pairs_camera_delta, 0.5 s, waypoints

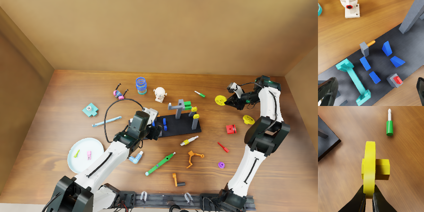R 377 -20 910, -57 16 81, 58 -62 53, 9. L -38 90 819, 34 -18 92, 89 38 -25, 92. Camera 895, 0 -49 -87

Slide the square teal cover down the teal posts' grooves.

R: position x=+40 y=-3 z=+36 rotation rx=-8.6 ry=-0.7 rz=+24.4 grip=-9 | L: position x=-80 y=-53 z=+7 rotation rx=-0.1 ry=-12.7 rz=-21.5 grip=-1
